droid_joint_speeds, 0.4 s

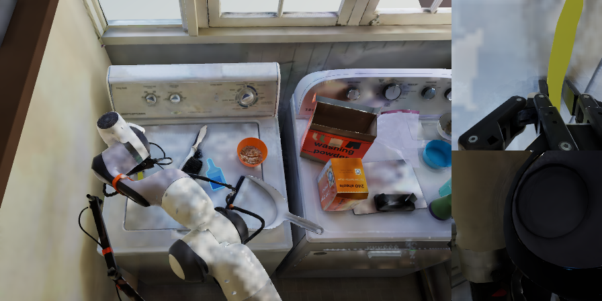R joints 45 68 16 -42 -19 106 24, 491 618 17, 1 -6 -100, -54 84 -5, 20. Camera 16 155 1239, 46 11 -88, 24 -97 0

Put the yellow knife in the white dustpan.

[0.00, -0.01, 0.00, -0.02, 0.01, 0.00, 0.00, 1.00]
